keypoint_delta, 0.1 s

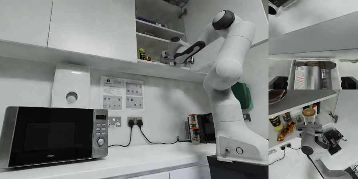R 353 -570 1261, 6 27 96, -100 1 6, 75. Camera 145, 1 -26 97, 100 4 0

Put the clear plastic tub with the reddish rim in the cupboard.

R501502501494498501505498500
